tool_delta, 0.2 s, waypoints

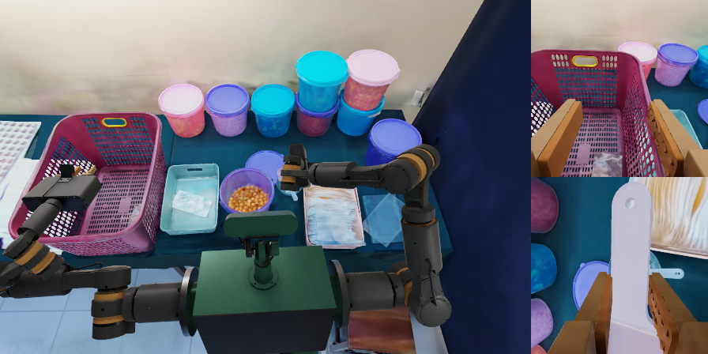R 132 894 607, 24 86 46, 12 44 -89, 17. L -518 668 459, -2 37 93, 100 -1 2, 35. Camera 1153, -1 84 54, 100 1 0

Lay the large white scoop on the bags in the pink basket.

R525530559500503502483 L500500500500500500501
